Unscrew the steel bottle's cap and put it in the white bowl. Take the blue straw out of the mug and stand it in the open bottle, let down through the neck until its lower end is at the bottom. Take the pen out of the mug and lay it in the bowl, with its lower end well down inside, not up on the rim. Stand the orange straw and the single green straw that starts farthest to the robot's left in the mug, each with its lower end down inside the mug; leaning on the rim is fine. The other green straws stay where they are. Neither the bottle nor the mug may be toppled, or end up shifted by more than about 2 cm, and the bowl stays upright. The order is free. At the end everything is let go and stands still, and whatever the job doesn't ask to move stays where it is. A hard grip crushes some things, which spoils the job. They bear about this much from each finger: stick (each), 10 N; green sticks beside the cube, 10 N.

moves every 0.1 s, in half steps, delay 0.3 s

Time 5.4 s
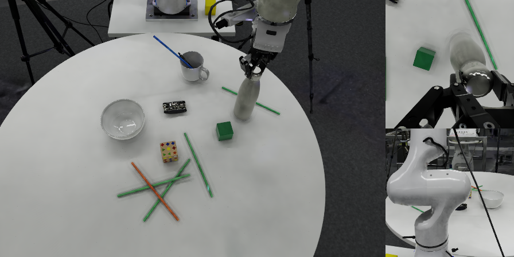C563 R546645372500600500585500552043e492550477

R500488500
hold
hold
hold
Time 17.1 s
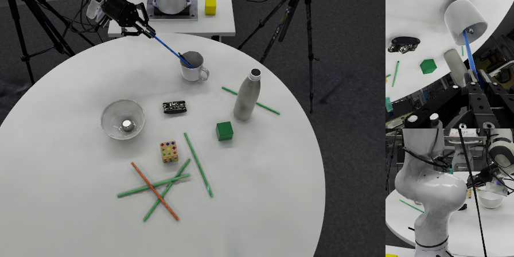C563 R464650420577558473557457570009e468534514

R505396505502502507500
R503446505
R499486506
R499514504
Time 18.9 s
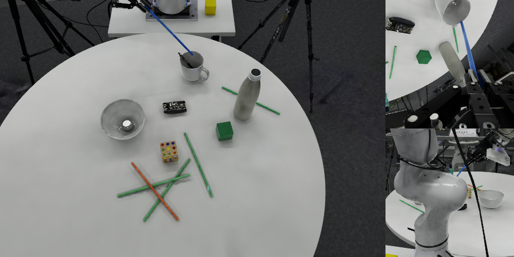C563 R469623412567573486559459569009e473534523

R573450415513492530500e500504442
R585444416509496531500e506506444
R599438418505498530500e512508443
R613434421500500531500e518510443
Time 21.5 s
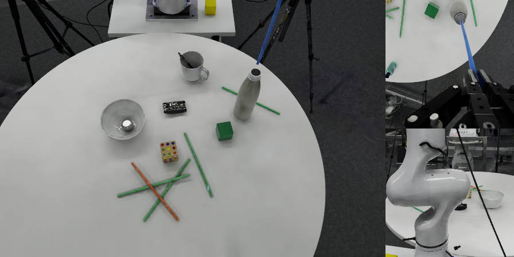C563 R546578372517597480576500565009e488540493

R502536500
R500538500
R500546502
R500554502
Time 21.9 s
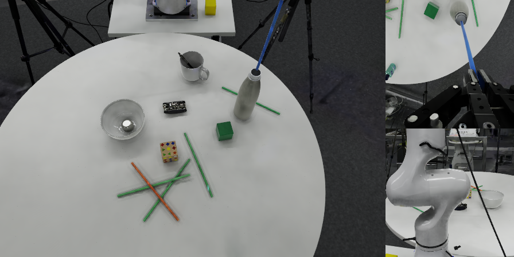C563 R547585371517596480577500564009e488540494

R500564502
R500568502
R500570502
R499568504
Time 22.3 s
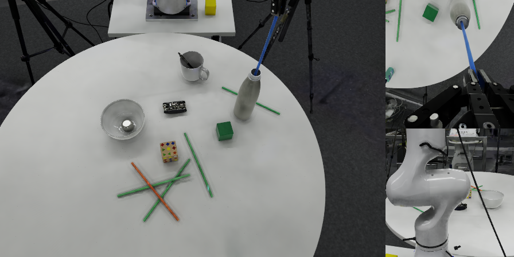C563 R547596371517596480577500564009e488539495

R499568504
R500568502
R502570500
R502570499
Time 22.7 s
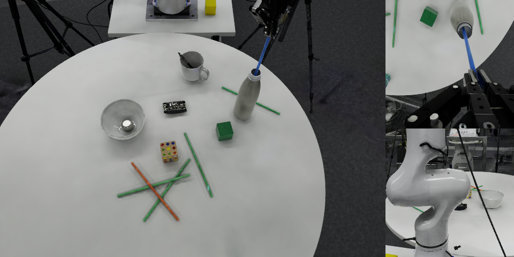C563 R547611371517596480577500564009e488539495

R502570500
R500538500
R500532500
R500534502
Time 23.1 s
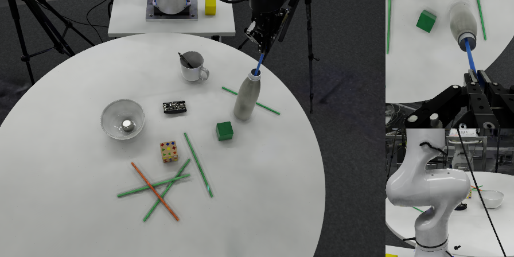C563 R547626371517596480577500564009e489540493

R500546502
R502538499
R502524500
R500518502
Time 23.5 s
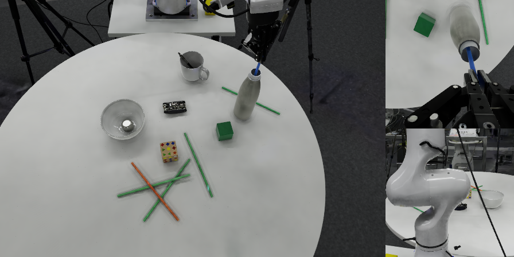C563 R547634371517596479577500564009e489541491

R500516500
R500514500
R500514500
R500516502
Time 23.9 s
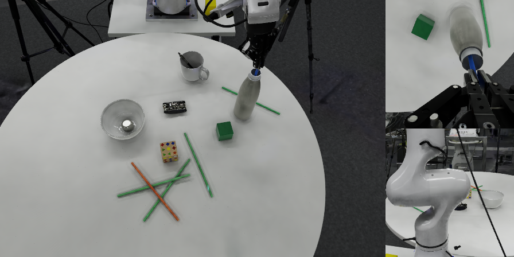C563 R547638371517596479577500564009e490542490

R500514500
R500510500
R500506500
hold
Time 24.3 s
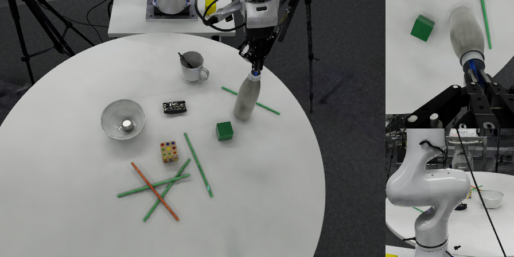C563 R547641371517596479577500564009e490542489

hold
hold
R500500500499500498522
R500500502500500498522
R500498502500500500520
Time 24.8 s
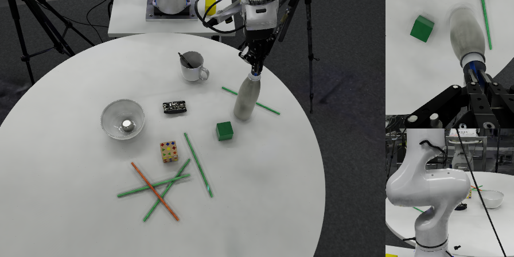C563 R547642371517596479577500564009e491542489

R500496502500500500510
R500468500
R498444500
R498412501
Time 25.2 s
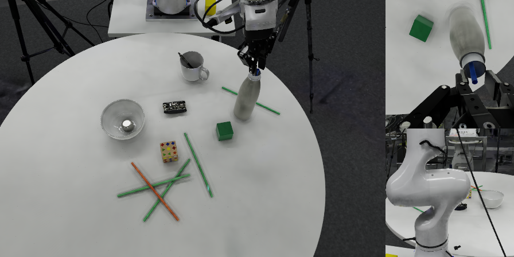C563 R547641371518596479577500564031e490542490

R498406501
R500448500
R500490500
R499514498
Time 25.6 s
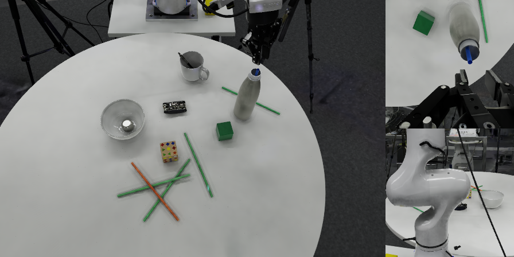C563 R547625372518596479577500564031e489540493

R499502496
R500496498
hold
hold
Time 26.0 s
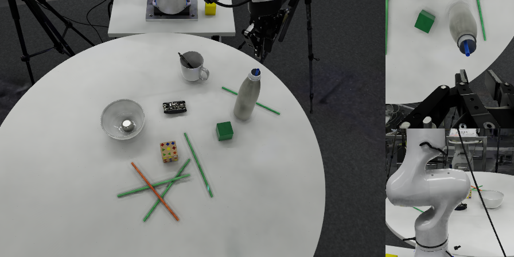C563 R547624372518596479577500564031e488540494

hold
R491506502500498502500e498498501
R464522514500492506500e491494510
R426544531501484511500e482488522
R395560550503478513500e472484536
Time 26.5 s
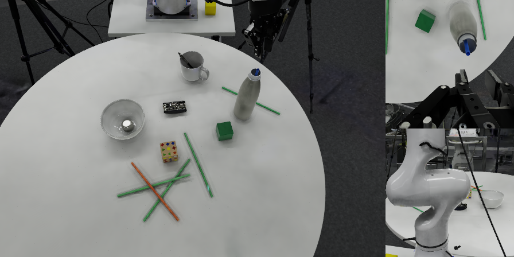C563 R545625372517596480576501565031e487539495

R380572567504472516500e470482546
R372584583506468516500e471482550
R370588599509466515500e471484557
R373586612509464513500e472486561
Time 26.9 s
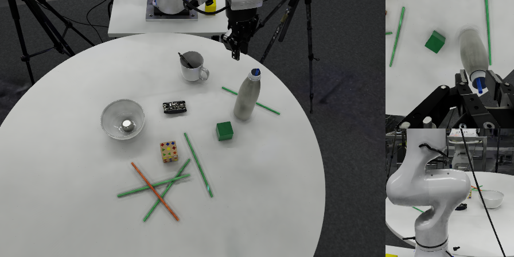C563 R526637381510598485565505576031e484537500

R386578618510466511500e476488562
R405572614508470508500e483492558
R425560601507474506500e488494548
R448544578505480503500e493498535
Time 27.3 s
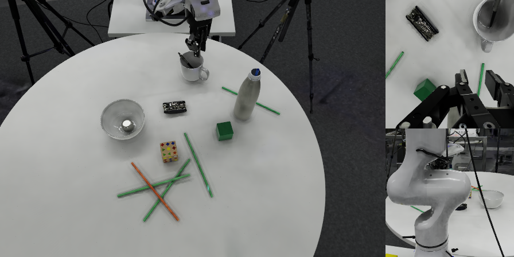C563 R499655404503600495542503591031e478535510

R472524547504488501500e497498522
R490508514e500500506
hold
hold
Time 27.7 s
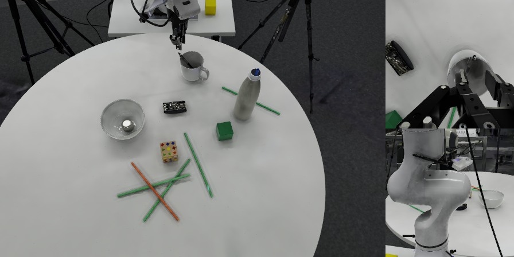C563 R487665421500600500528500596031e476534518

hold
hold
R500518502500502500500
R498536501500504500500
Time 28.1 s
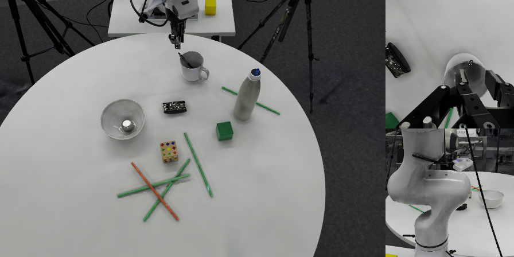C563 R487665421500600500528500596031e476534518

R498552501500506500500
R498554500
R500542500
R500530500
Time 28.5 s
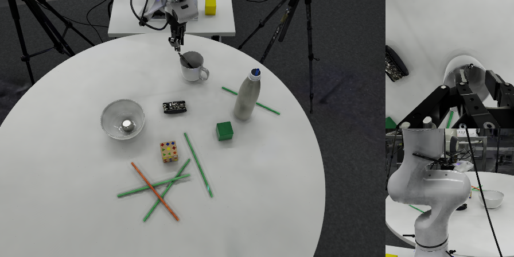C563 R487671422500600501530499595031e477534514

R500514500
R500506500
hold
hold
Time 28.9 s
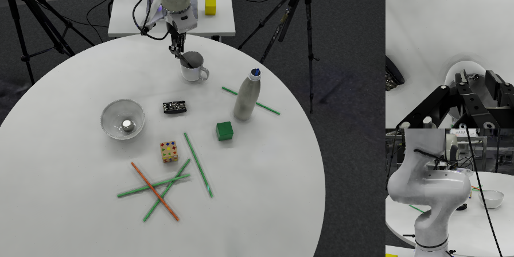C563 R487678422500600501531500595031e477535508

R500502500500500500469
R500502500500500500469
R500500500500500500472
R500500500500500500482
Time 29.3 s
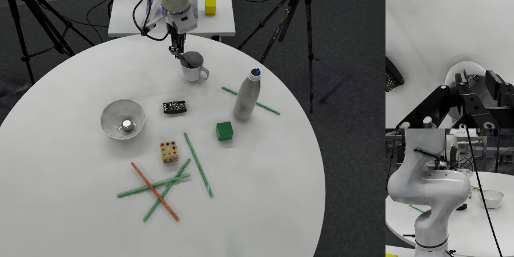C563 R487678422500600500531500595028e478535508

R500500500500500500490
R500500500500500500490
R495484503500500500490
R489468503
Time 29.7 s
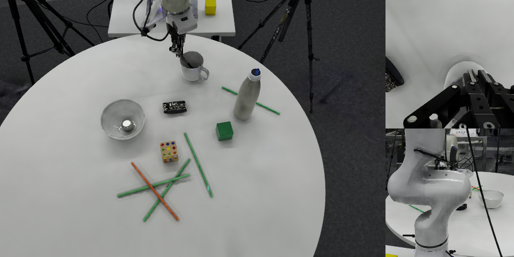C563 R487678421500600500531500595011e477535509

R483434508
R481414510
R483394508
R486386507
R491420504
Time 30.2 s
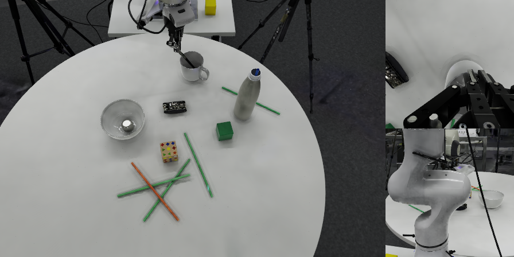C563 R484667422500600500531500595011e476534518

R493458504
R496496501
hold
hold
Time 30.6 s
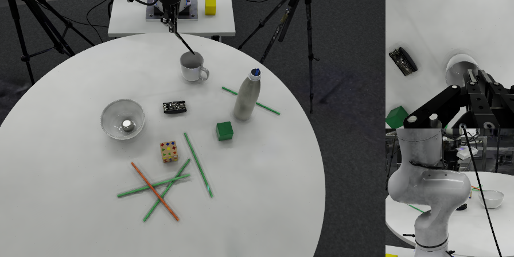C563 R482650423500600500531500595011e475534531

hold
R484496488498508500490
R473492475497518497490
R461488459495526495490
R459488450493532494490
R455486448493534494490
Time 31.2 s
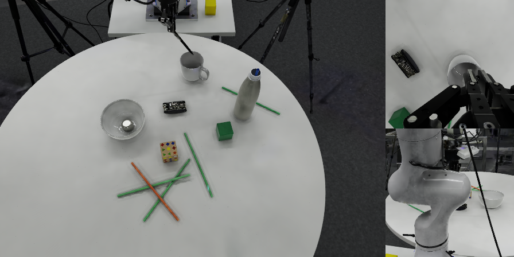C563 R479649421501600499537501593011e474534530

R457486450493532494490
R457490450493532494490
R457496450493532494490
R456504452495530495490
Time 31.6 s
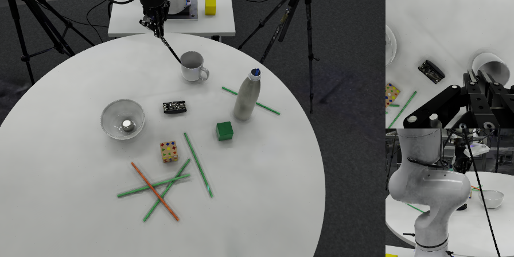C563 R470646410504600493559503581011e474534524

R458508452493530494490
R458514452493532494490
R460520453493532494490
R461526451495530495490
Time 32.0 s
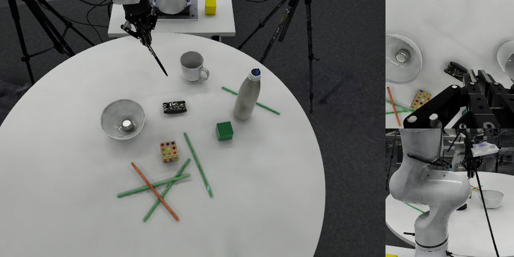C563 R460646400506599487576504565011e473534516

R461530451493528494490
R458534454493528494490
R460534455493530494490
R464538456495528495490
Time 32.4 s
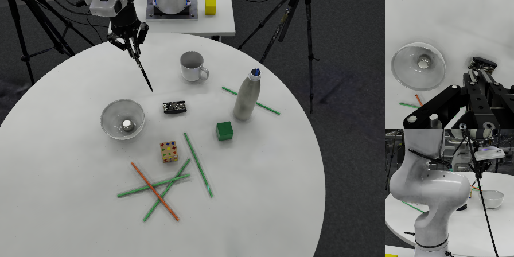C563 R451651390506598481589503545011e472535506

R466542454495526497490
R467540461495524497490
R486550474497514497490
R501558488499506498490
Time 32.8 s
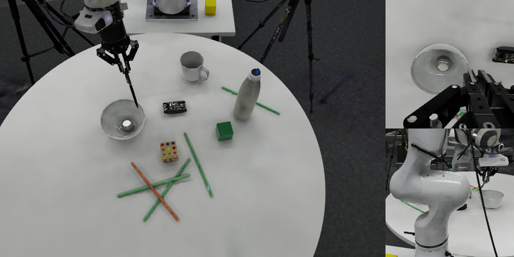C563 R442659381505597476597501525011e470539495

R504558491
R501536494
R501524496
R505524497
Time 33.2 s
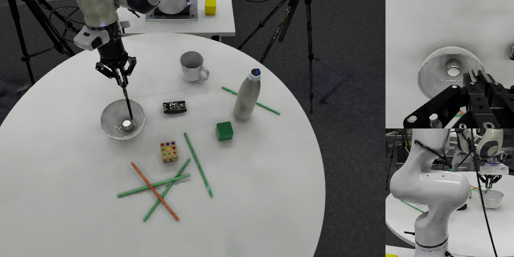C563 R441671378505597475598500518011e469542486

R503530497
R503526497
R503514497
R503512497
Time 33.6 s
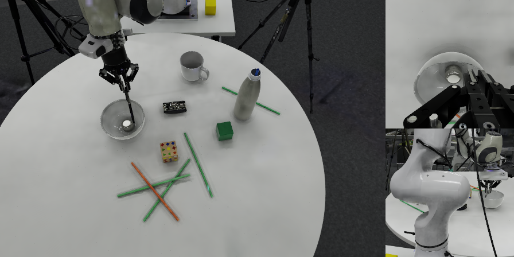C563 R441677378505597475598500518011e469545482

R501510496
R501510496
R502510499
R502514499
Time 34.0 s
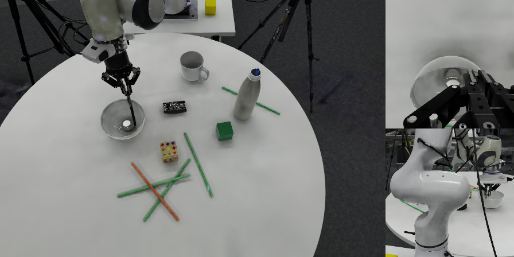C563 R441680377505597475598500518011e469546479

R500510498
R500504498
hold
hold
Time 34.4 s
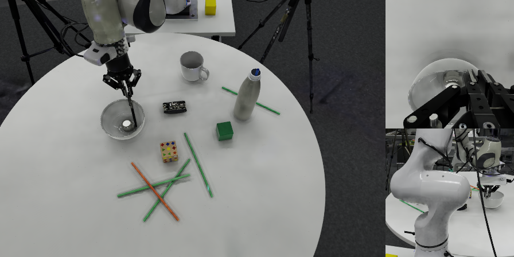C563 R441682377505597474598500518011e468547478

hold
R502498500498502500514
R500498500500502500512
R500498500500500500512
hold
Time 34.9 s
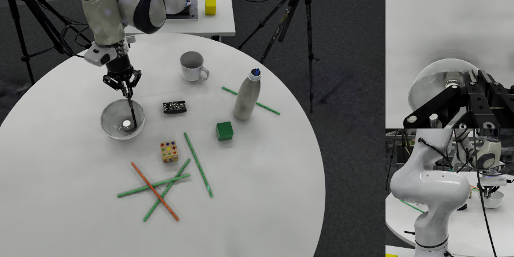C563 R442682377505596474598500518011e468547478

R500468500
R500442500
R501412502
R500408506
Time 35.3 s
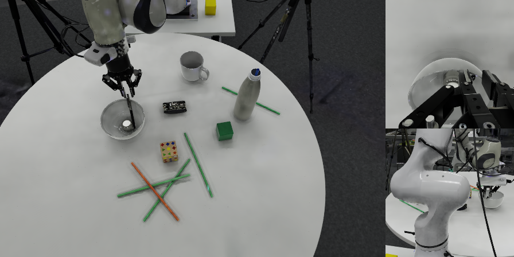C563 R442681377505596474598500518023e469546480

R501448504
R501488502
R498514500
R499506498
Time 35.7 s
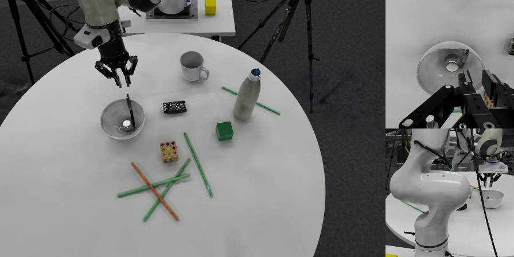C563 R442663377506596474598499518023e470541488

hold
hold
hold
hold
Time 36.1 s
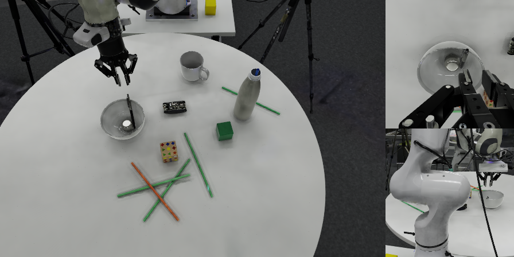C563 R442664377505596474598500518023e470542487

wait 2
R500502494e500502494
R500504475500496502500e499510481
R500506451500490502500e495520462
R502510428501484502500e493530445
R501514414501480502500e488540433
R504518400500476502500e486550426
R510526395500476500500e483562421
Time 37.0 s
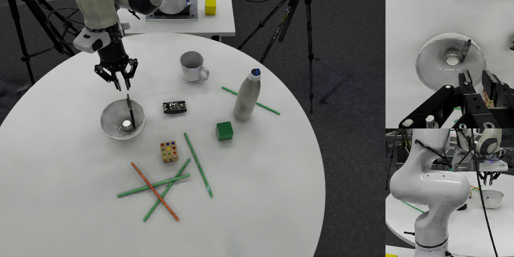C563 R442666369505596474597501524023e469545482

R513534392500474500500e479572420
R515538392499474498500e474580421
R513542398499474496500e472586429
R511542408499474496500e471590435
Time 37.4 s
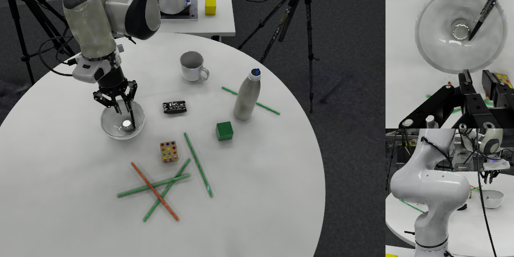C563 R445671348509597475591503542023e466557467

R508540418497478495500e470592445
R505540429495480495500e472588456
R501538440496482493500e474584463
R498532452496486493500e478578472
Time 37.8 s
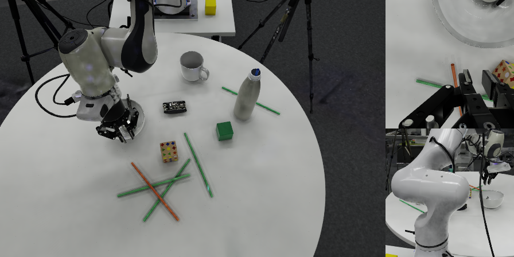C563 R448682327516596476581501559023e461577452

R497524464497490495500e482564481
R496516476497492495500e486546488
R496508484e491528494
R496502493e494512499
